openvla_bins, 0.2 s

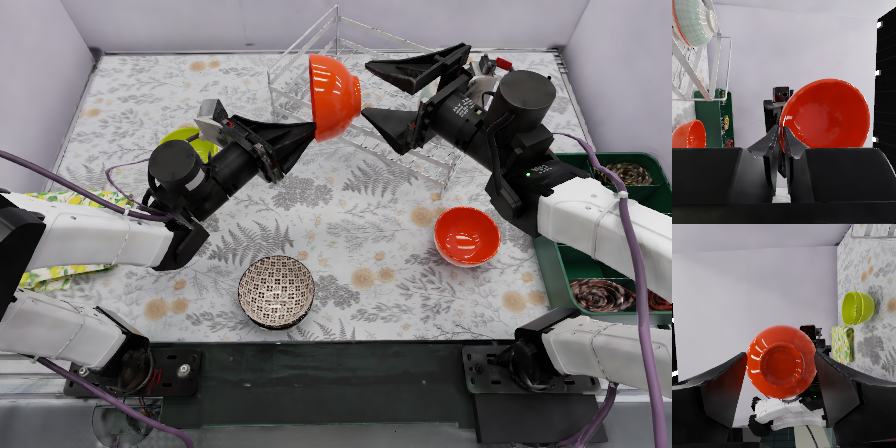R 53 -179 571, -69 -62 37, -2 52 85, 73. L -40 -135 610, 69 -68 23, -18 -47 -86, 5. Camera 706, 0 -50 -87

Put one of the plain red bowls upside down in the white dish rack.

124 129 127 128 127 129 218 128 128 128 128 128 128 0
